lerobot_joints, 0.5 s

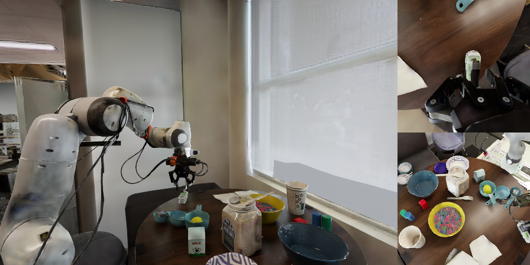R joints 26 14 9 -104 -3 116 -19, 507 342 59, -1 -1 -100, -83 55 0, 51. Camera 158 -562 416, 44 89 -7, 90 -44 -2
{"j1.pos": 26.0, "j2.pos": 13.6, "j3.pos": 8.9, "j4.pos": -104.4, "j5.pos": -3.1, "j6.pos": 115.9, "j7.pos": -19.4, "grip.pos": 58}

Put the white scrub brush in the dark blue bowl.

{"j1.pos": 26.0, "j2.pos": 14.5, "j3.pos": 8.8, "j4.pos": -103.9, "j5.pos": -3.2, "j6.pos": 117.0, "j7.pos": -19.8, "grip.pos": 0}
